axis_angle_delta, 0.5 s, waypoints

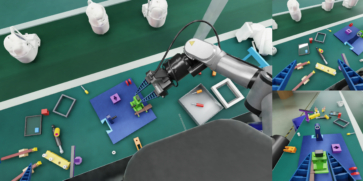R 357 -69 147, -19 85 -49, 98 22 0, 34. L 242 405 237, 74 -33 -59, -39 -92 2, 101. Camera 144 23 878, 31 -11 -94, -33 -95 0

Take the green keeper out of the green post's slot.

right rotation: -0.67 -0.67 -0.33 1.0; gripper: 0.0
